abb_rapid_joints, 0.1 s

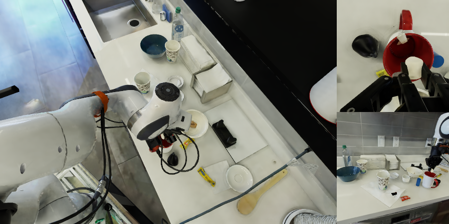R joints -9 -11 0 -144 0 132 12, 433 -66 145, -3 2 -100, 35 94 1, 19. Camera 224 -262 927, 34 29 -89, 65 -76 0
MoveAbsJ [-8.7,-11.1,-0.3,-144.3,0.3,132.0,12.1], vmax, fine, tool0;
g_MoveTo 19.4;

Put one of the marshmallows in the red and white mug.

MoveAbsJ [-8.7,-12.9,0.1,-146.7,-0.3,134.5,14.3], vmax, fine, tool0;
g_MoveTo 19.6;
